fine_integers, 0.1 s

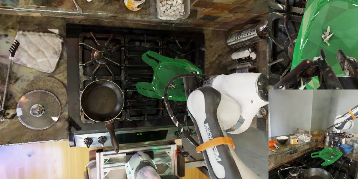R 453 -168 156, 0 3 -100, 99 17 1, 28. Camera 452 209 770, -1 -21 -98, 0 -98 21
45316,-16826,15553,-20128,-23918,-344,2791

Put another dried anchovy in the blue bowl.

45644,-15953,14948,-20546,-23721,27,2783
